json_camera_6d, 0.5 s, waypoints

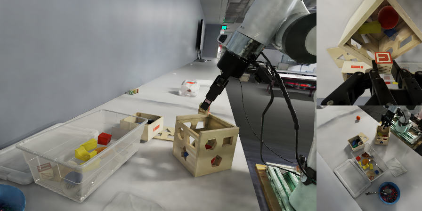R 149 -4 609, -42 79 45, -41 28 -87, 30. Camera 357, 8 -96 -29
{"arm": {"position": [0.149, -0.004, 0.609], "rotation": [0.810, 0.548, -0.209, -0.410, 0.276, -0.869], "gripper": 0.030}}

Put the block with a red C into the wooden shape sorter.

{"arm": {"position": [0.133, 0.055, 0.634], "rotation": [0.820, 0.541, -0.188, -0.388, 0.282, -0.878], "gripper": 0.000}}
